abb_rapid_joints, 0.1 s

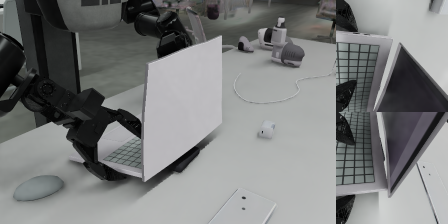R joints 19 -32 -6 -117 -68 57 -1, 348 -177 37, 47 56 -69, 14 -81 -57, 92. L joints 23 19 -12 -125 66 42 28, 331 45 38, 57 -46 -68, 1 -82 57, 92. Camera 753 -629 443, -53 73 -43, 80 60 3
T_ROB_R: MoveAbsJ [19.0,-31.6,-5.8,-117.2,-67.7,57.4,-0.8], vmax, fine, tool0;
T_ROB_R: g_MoveTo 92.4;
T_ROB_L: MoveAbsJ [22.9,18.8,-12.1,-124.6,66.1,42.1,27.7], vmax, fine, tool0;
T_ROB_L: g_MoveTo 92.4;

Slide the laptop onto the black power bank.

T_ROB_R: MoveAbsJ [17.5,-32.3,-5.5,-116.3,-68.6,57.8,1.9], vmax, fine, tool0;
T_ROB_L: MoveAbsJ [21.9,16.8,-14.2,-124.9,66.2,42.1,28.2], vmax, fine, tool0;
